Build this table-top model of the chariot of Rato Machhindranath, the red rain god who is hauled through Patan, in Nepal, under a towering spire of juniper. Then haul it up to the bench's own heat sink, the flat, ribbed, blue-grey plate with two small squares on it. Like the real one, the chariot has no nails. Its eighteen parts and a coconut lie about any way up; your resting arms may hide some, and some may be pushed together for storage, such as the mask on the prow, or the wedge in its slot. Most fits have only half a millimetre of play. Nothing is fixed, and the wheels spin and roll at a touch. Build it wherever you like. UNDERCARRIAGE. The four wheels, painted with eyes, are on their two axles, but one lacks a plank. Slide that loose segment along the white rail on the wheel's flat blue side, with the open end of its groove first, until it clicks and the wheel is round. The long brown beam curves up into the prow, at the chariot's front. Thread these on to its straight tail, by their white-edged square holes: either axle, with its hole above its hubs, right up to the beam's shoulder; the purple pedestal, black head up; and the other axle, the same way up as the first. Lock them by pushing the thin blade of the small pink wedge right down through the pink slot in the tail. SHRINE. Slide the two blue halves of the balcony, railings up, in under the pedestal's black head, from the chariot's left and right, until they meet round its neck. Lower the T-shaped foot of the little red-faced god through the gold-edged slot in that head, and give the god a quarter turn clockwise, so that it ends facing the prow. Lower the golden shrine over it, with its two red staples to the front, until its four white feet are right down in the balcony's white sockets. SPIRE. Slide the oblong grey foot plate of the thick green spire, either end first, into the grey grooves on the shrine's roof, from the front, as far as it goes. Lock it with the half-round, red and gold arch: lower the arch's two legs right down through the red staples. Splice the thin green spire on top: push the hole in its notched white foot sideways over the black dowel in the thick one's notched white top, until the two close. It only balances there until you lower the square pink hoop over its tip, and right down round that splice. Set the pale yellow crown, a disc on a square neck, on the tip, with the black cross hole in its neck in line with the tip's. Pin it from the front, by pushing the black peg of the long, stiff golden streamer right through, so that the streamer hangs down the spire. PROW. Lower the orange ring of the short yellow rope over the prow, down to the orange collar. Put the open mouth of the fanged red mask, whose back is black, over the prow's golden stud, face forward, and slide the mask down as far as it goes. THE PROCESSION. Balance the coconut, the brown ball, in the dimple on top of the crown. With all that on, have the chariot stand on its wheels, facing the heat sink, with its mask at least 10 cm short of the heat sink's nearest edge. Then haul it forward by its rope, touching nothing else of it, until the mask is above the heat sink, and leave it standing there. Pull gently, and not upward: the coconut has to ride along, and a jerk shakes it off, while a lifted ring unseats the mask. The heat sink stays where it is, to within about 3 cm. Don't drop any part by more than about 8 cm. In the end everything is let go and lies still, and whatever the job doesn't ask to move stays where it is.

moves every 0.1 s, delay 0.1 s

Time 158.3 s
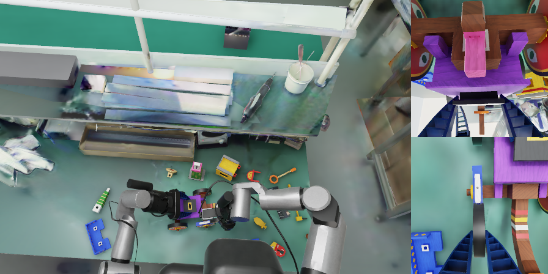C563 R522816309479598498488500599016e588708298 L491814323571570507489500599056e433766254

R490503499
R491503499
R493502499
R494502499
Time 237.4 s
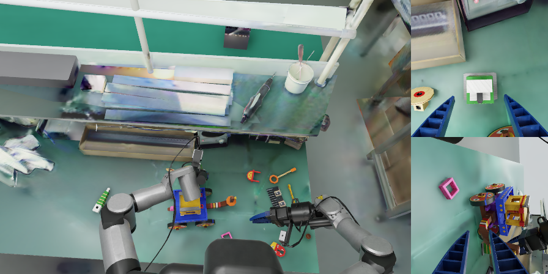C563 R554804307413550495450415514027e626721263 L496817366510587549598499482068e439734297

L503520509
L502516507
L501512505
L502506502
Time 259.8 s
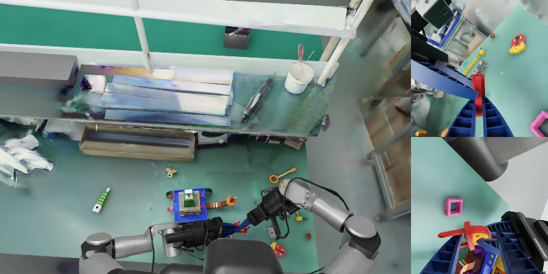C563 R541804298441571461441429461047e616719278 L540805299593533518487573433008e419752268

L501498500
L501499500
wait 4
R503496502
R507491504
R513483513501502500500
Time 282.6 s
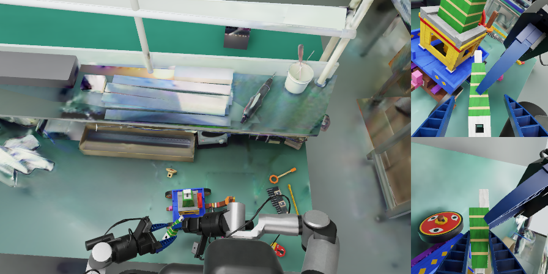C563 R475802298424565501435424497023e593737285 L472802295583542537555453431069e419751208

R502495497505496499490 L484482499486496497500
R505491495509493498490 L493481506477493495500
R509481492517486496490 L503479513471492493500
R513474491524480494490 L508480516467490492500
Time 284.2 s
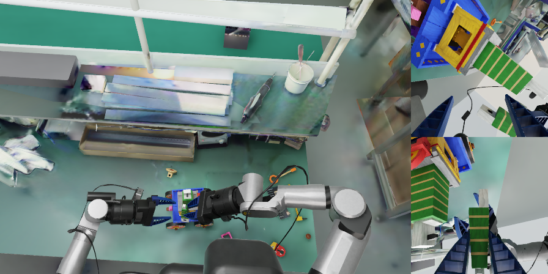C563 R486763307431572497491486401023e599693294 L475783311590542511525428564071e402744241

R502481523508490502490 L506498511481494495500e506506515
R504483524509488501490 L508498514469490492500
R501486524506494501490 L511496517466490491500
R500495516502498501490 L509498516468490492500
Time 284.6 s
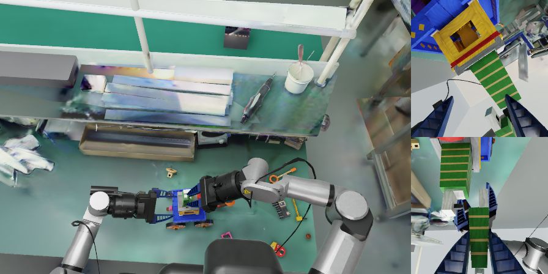C563 R487756316430571495508500400023e600695294 L477782316593536508510455589071e404745248

R500500506 L509500515471491492500
R501501502 L508502513474492493500
L506502509481495495500
L504501506488497497500e508507505
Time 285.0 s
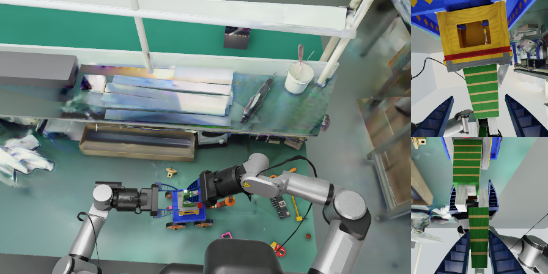C563 R487755319429571495509502400023e599696295 L480782322596528507495492600071e407747255

L502501502495498498500e506506501
hold
hold
hold
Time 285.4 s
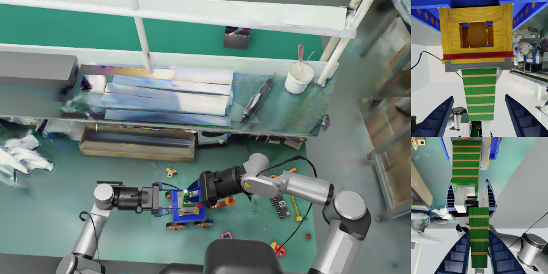C563 R487755319429571495509501400023e599696295 L481783323596526507493499600071e409748256

hold
L505501501
L510503501499499500500
L517505501
L520506500
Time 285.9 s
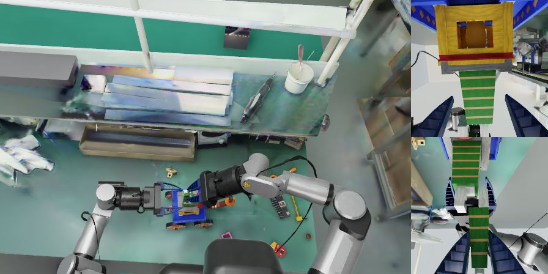C563 R487755319429571494509501400023e599697295 L483783324596526508491500600071e410749256

L517504500
L512503500
L506502500
L503501499
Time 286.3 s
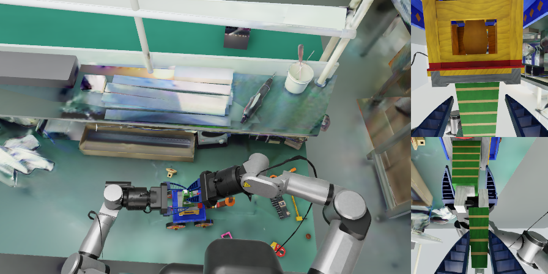C563 R487755319429571494509501400023e599697295 L489785324596526508491500600071e412751257

hold
hold
L501501500499500500466
L501501500499500500466
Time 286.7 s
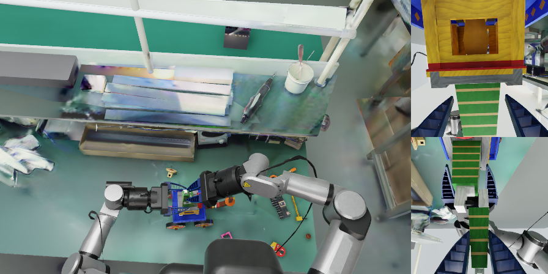C563 R487755319429571494509501400023e599697295 L489785324596526508492500600065e412751257

L500500500500500500478
L500500500500500500493
L500500500500500500493
L500500500500500500493
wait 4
R500500501499501500490
R501500503
R501501506
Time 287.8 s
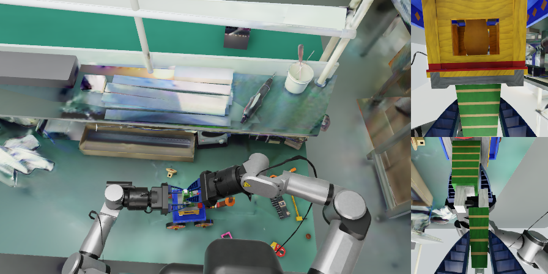C563 R487755319429571494508501400023e599697295 L489785324596526508492501600045e412751257

R500500508
R499500507
R499500506
R500500503
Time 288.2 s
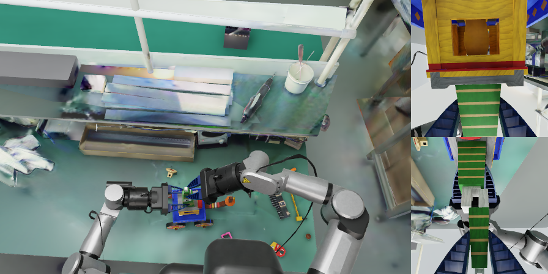C563 R487755321429571494508500400023e598697295 L489785324596526508492501600045e412751257

hold
hold
hold
R500500504
R500500506
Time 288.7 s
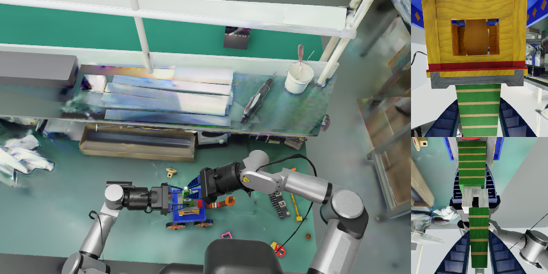C563 R487755322430571494508500400023e598698295 L489785324596526508492501600045e412751257

R500500507
R500501508
R500501506
hold
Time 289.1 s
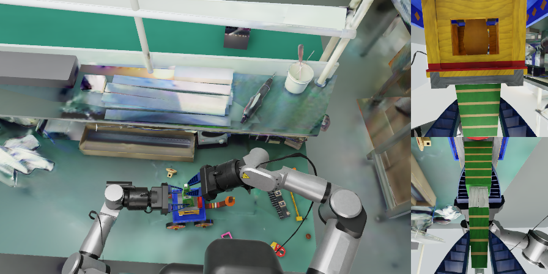C563 R487755324429570494508500400023e597698296 L489785324596526508492501600045e412751257

hold
hold
R500500500500501500514
R500500500500501500514
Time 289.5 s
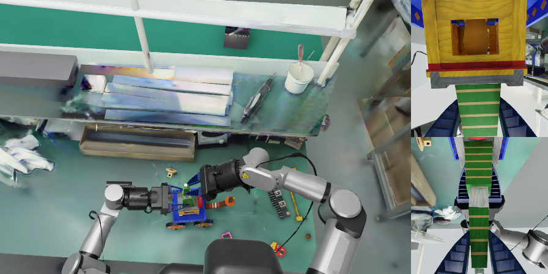C563 R487755324429570495508500400024e597698296 L489785324596526508492501600045e412751257

R500500499500500500511
hold
hold
hold
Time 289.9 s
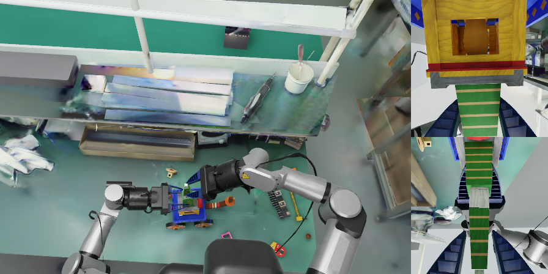C563 R487755324429571495507500400036e597698296 L489785324596526508492501600045e412751257

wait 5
R504496501500500500532
R508492501500500500532
R516485501500500500520
R522479500
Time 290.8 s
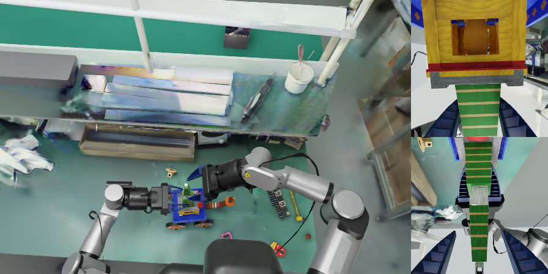C563 R489753324429570494507500400066e599697295 L489785324596526508492501600045e412751257

R525486494496505499500
R524495486492509498500
R522515473485515496500
R521529466479521495500
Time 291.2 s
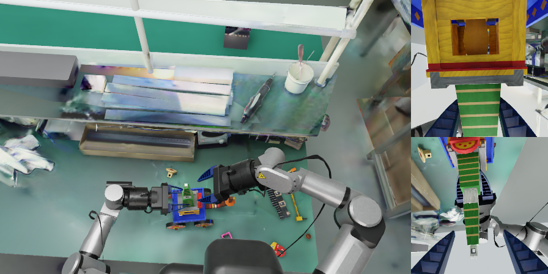C563 R499749321430571495497490401067e607693290 L489785324596526508492501600045e412751257

R521540461476523494500e519503485
R521541463475525494500e516506487
R519542465474525494500
R520542468474525494500
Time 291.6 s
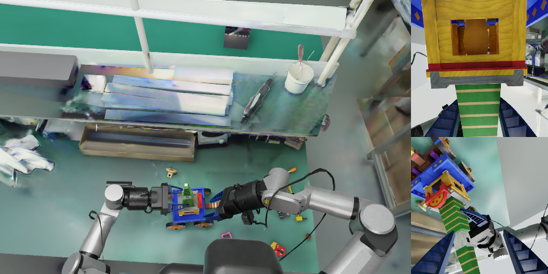C563 R507763307435575494461459418067e614693284 L489785324596526508492501600045e412751257

R520542472474525494500
R520542474474525494500
R519542477474525494500
R519542479474526494500e506521495
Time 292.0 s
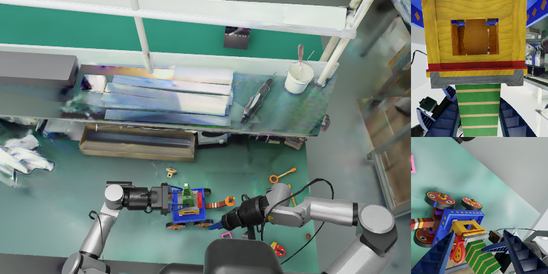C563 R515780297438578489432440458067e616695282 L489785324596526508492501600045e412751257

R519543484474526494500e505525495
R519543487474526495500
R519543491473526494500
R519543493473526494500
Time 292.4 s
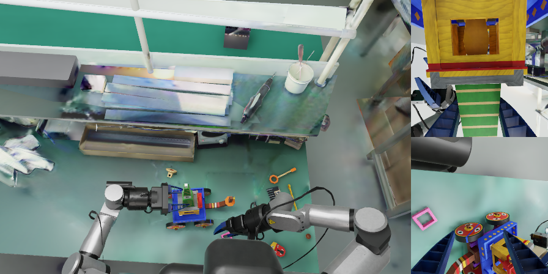C563 R522796291440578482420441511067e617703281 L489785324596526508492501600045e412751257

R519543497474526494500
R520543498474527494500
R519543502474527493500
R519544504473526493500
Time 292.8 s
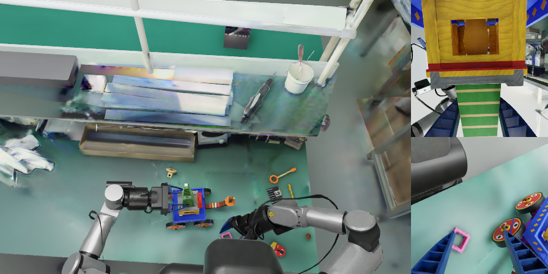C563 R529812290439575476430461560067e616714280 L489785324596526508492501600045e412751257

R518542509475525494500e489537495
R518540512477525494500e487538494
R512529510483519496500
R508521507488512498500
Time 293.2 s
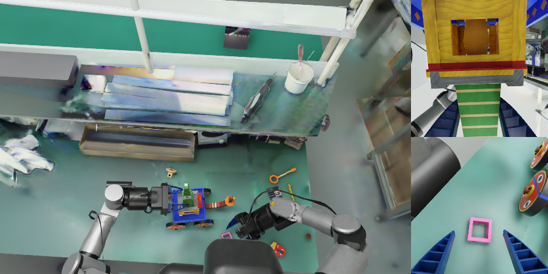C563 R536828294436572473456495590067e612726279 L489785324596526508492501600045e412751257

R504510504494505499500
R502505502
hold
hold
